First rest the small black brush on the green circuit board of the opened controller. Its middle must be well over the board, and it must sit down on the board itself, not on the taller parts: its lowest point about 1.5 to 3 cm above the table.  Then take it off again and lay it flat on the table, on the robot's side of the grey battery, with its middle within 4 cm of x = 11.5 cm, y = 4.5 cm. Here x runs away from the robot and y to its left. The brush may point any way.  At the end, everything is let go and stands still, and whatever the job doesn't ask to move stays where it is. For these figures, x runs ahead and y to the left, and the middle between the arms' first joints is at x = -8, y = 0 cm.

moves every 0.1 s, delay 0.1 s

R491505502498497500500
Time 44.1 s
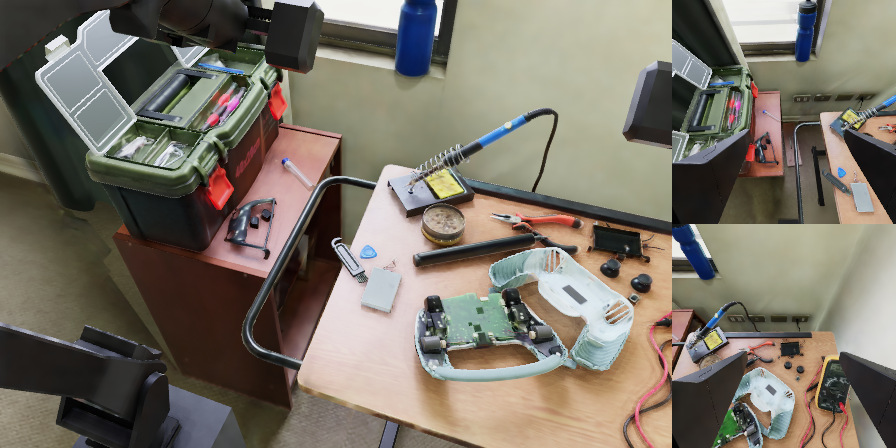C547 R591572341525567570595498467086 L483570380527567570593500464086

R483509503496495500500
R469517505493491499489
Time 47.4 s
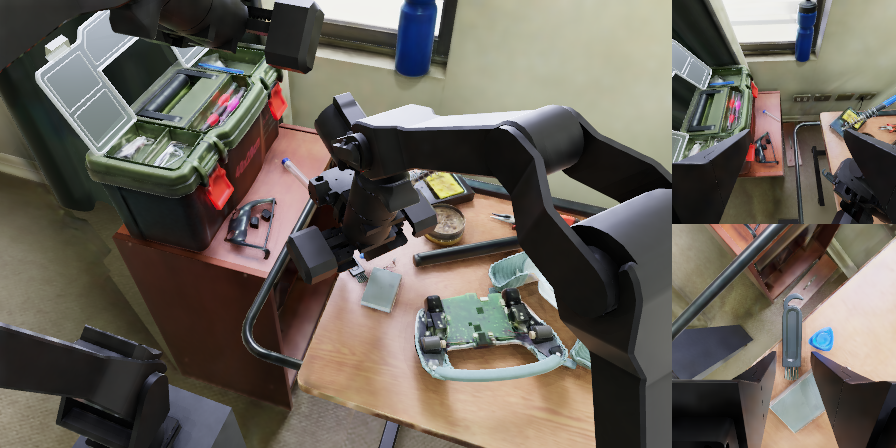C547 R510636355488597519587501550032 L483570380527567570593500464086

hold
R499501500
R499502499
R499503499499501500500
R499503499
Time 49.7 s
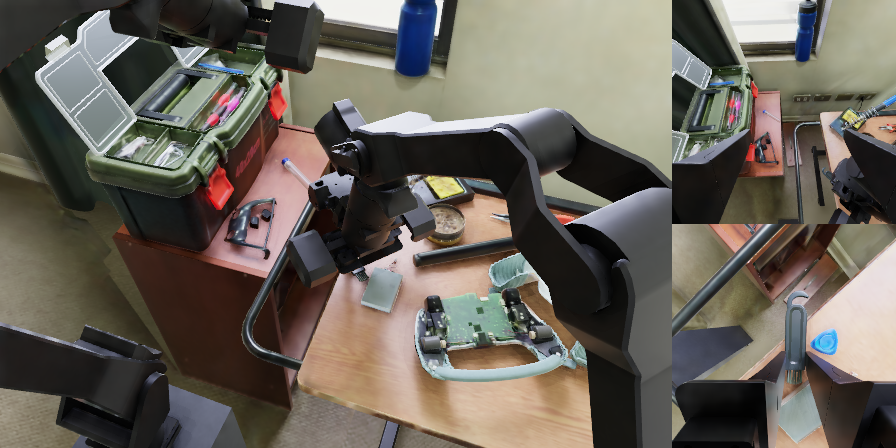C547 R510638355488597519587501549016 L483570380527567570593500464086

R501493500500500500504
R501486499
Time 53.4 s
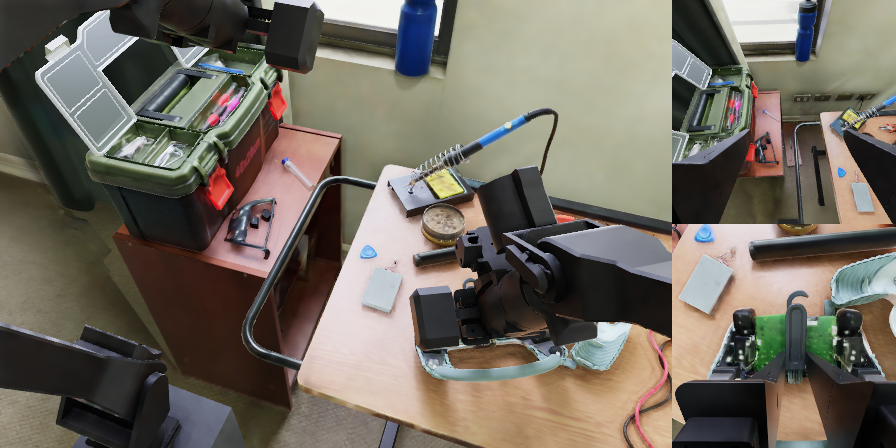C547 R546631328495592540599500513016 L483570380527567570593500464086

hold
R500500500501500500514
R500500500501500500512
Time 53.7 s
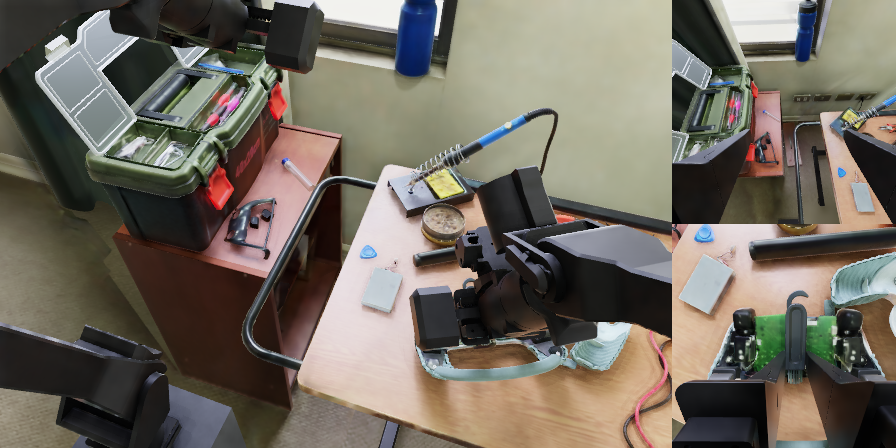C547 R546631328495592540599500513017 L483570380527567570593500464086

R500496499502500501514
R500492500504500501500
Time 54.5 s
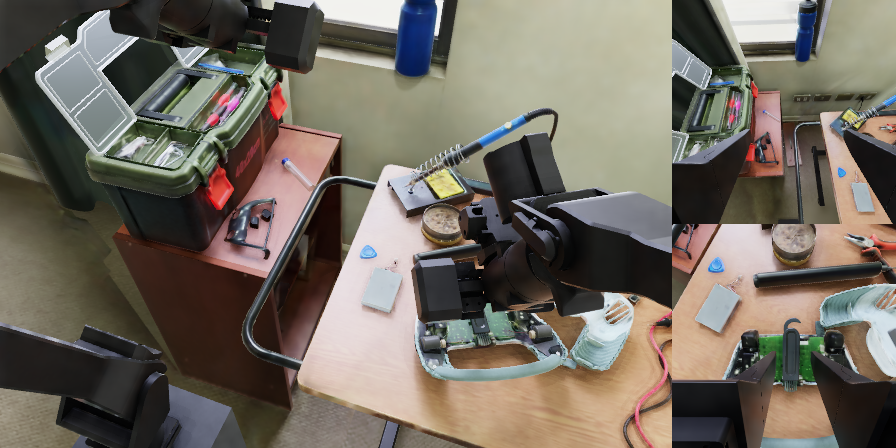C547 R546624332494590543599500513032 L483570380527567570593500464086

hold
hold
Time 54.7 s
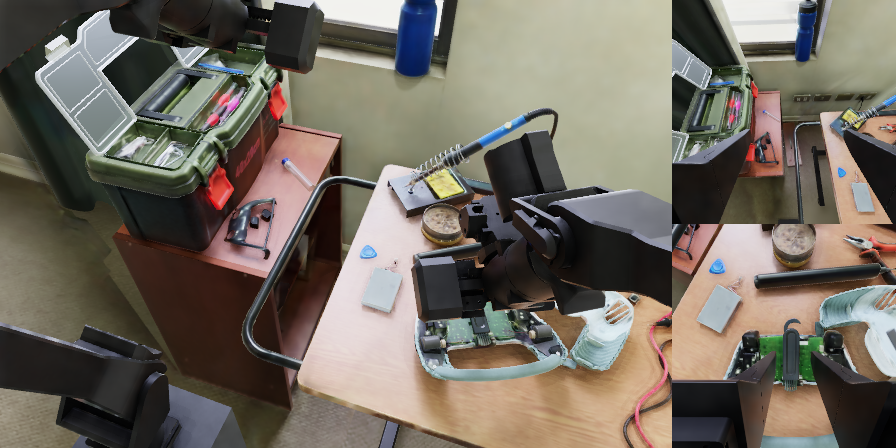C547 R546624332494590543599500513032 L483570380527567570593500464086

R499504501
R499508502499501500500
R500512501
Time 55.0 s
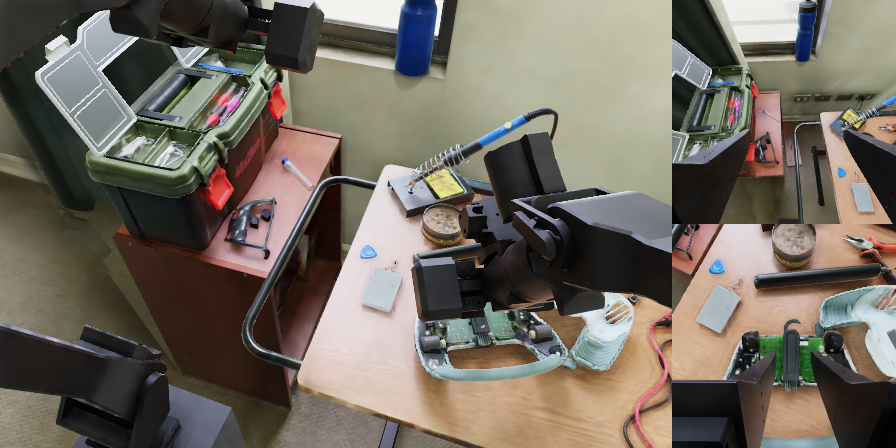C547 R546625333494590543599500513032 L483570380527567570593500464086

R500513500
R500512500
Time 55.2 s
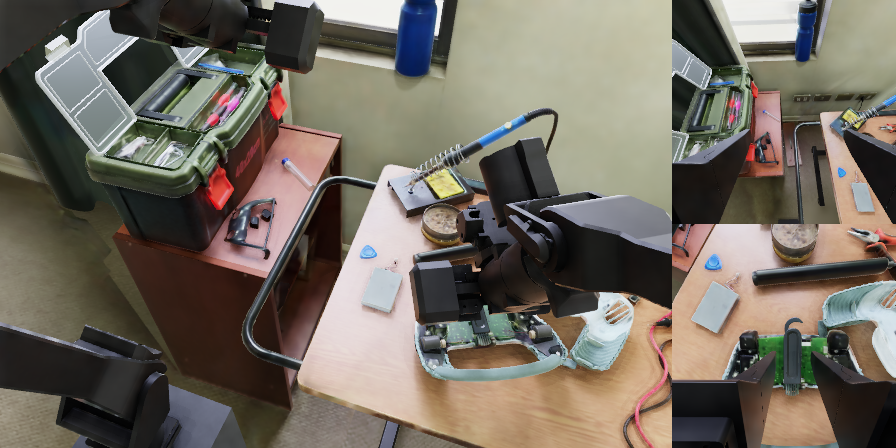C547 R546627333494591542599500512032 L483570380527567570593500464086

R500510500
R500507500
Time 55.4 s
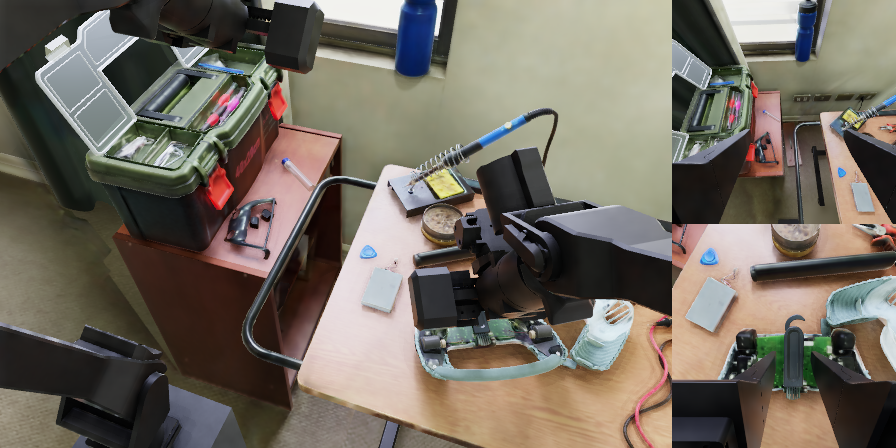C547 R546629333494591542599500512032 L483570380527567570593500464086

R500505500
R500503500500500500477
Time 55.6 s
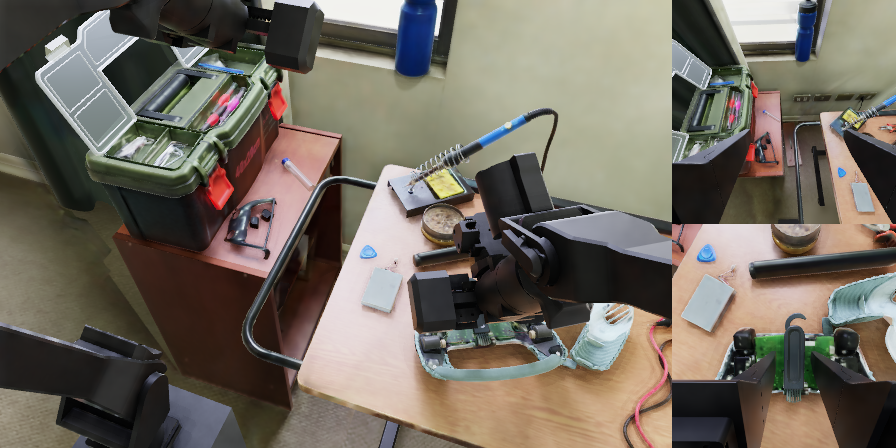C547 R546630333494591542599500512032 L483570380527567570593500464086

R501501500500500500477
R500501500500500500488
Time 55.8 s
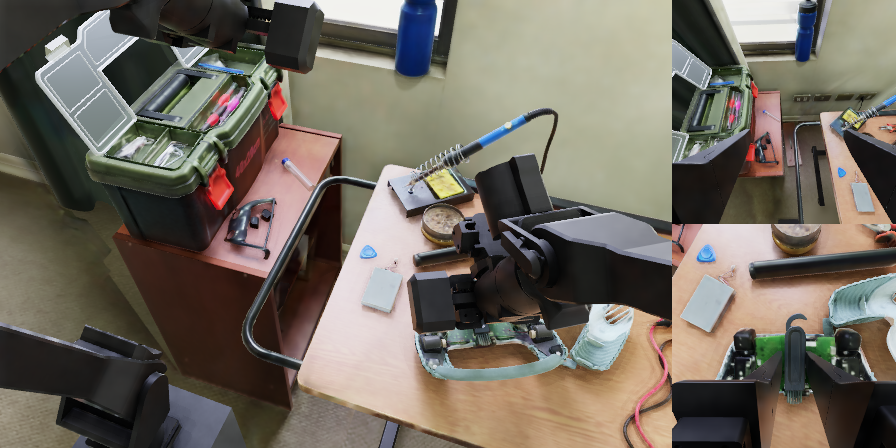C547 R546631333494591542599500512018 L483570380527567570593500464086

R501501499500500500495
R501501499500500500495
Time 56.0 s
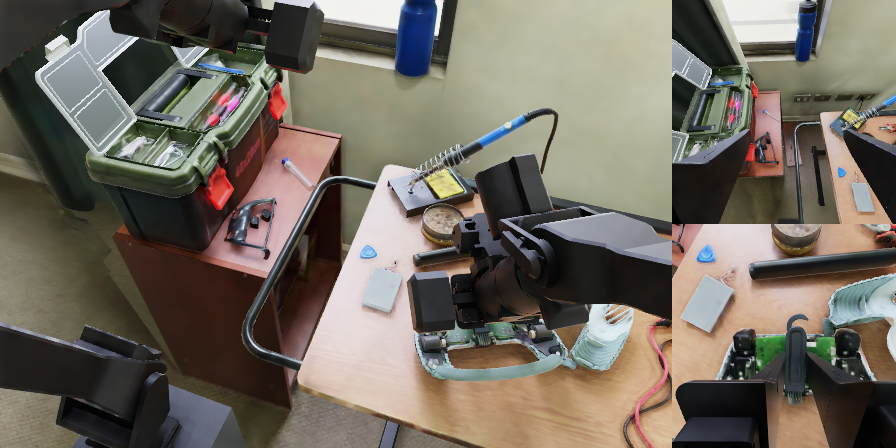C547 R546631333494591542599500512015 L483570380527567570593500464086

R500501499500500500495
R500501499500500500504
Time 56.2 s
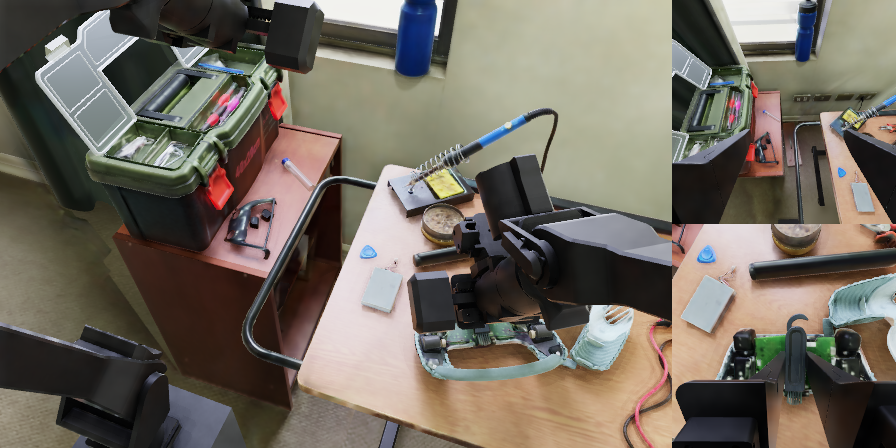C547 R546631333494590542599501512015 L483570380527567570593500464086

hold
hold
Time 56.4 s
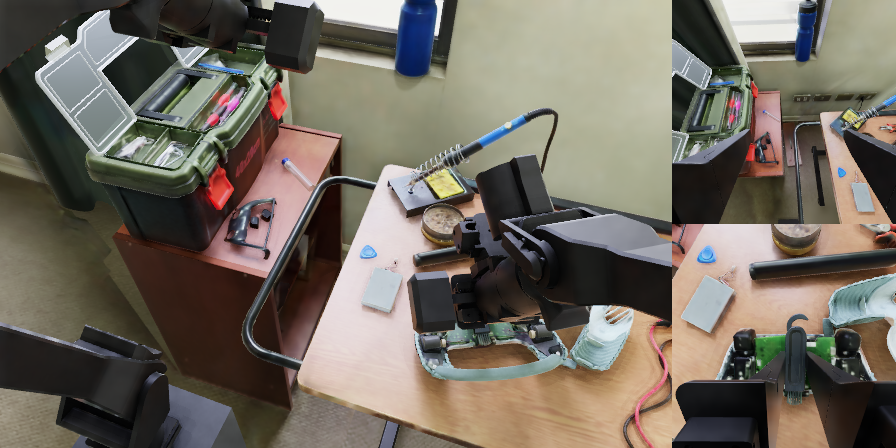C547 R546631333494590543599501512015 L483570380527567570593500464086

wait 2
R499493499
R498485499
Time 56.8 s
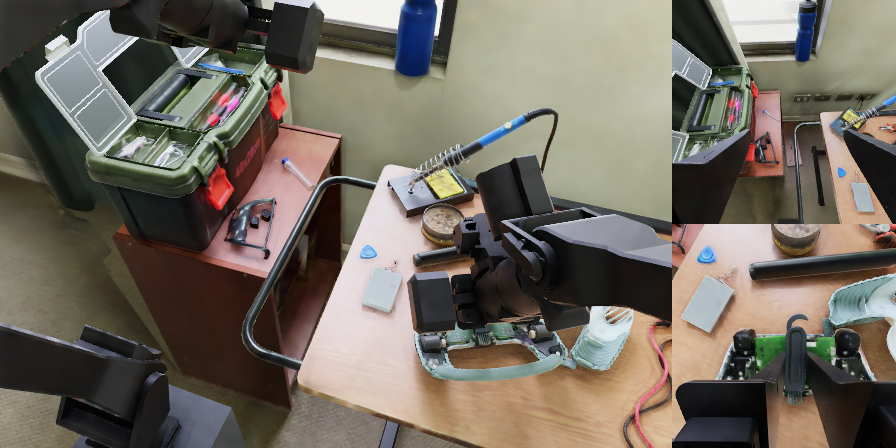C547 R546630333494590542599501512015 L483570380527567570593500464086

R486472498497501499500
R475464496494500499500
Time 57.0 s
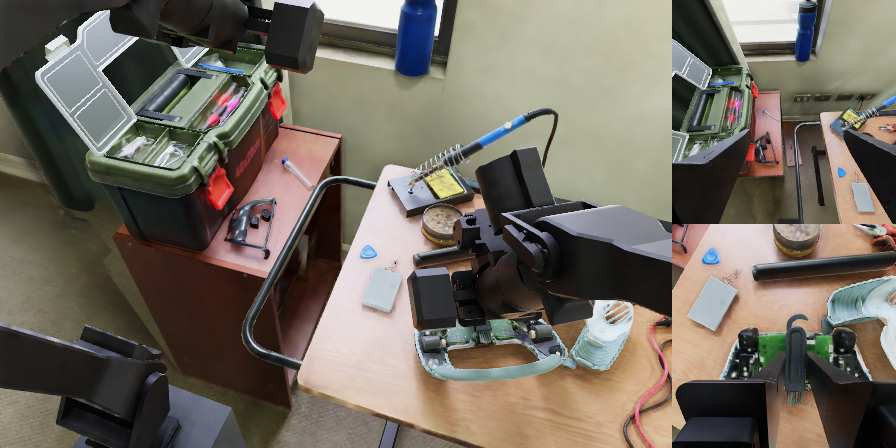C547 R545627332495591541599500513015 L483570380527567570593500464086

R456470493492500499500
R443481491491501500500
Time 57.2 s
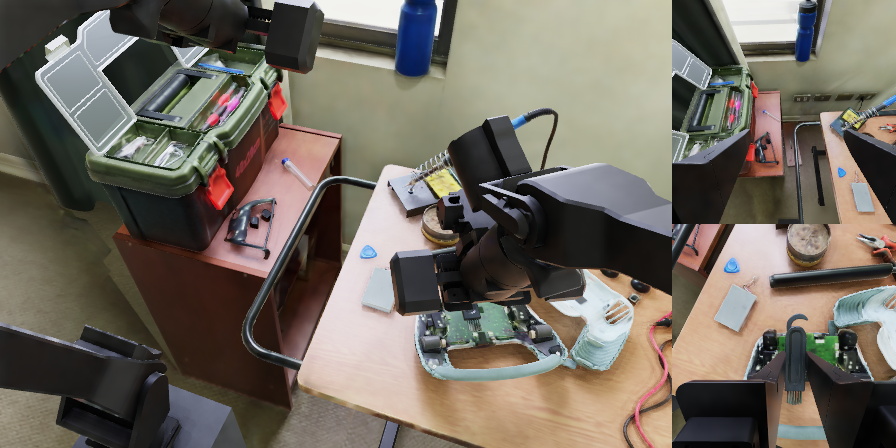C547 R538620331496593537599499513015 L483570380527567570593500464086

R440506489490501499500
R444523490490501499500
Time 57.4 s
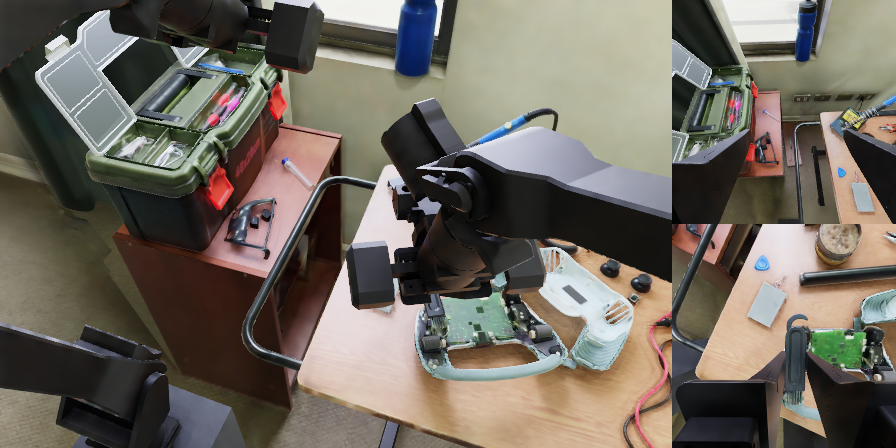C547 R527618329497595530599500512015 L483570380527567570593500464086

R460537493493500499500
R474540496497500500500
